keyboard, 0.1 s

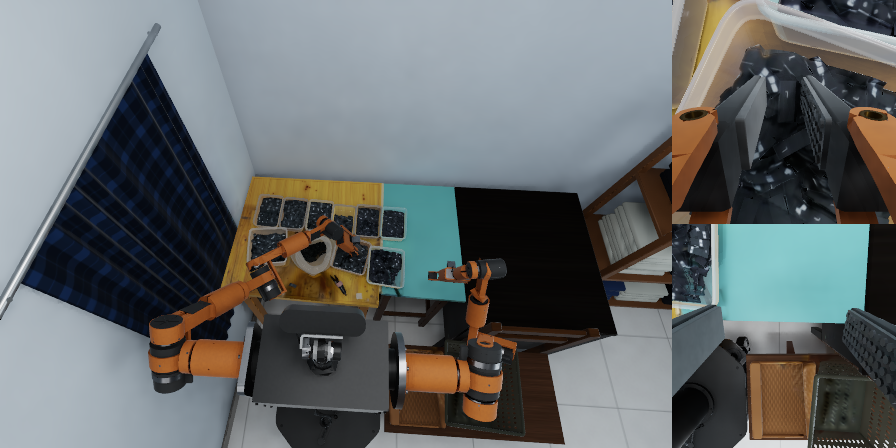R 399 1321 458, 2 97 25, 100 0 -9, 73. L 103 1498 650, 47 88 3, 9 -1 -100, 23. Camera 1535, 0 89 46, 100 0 0

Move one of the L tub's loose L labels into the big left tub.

L> a1 f1 w1 x1
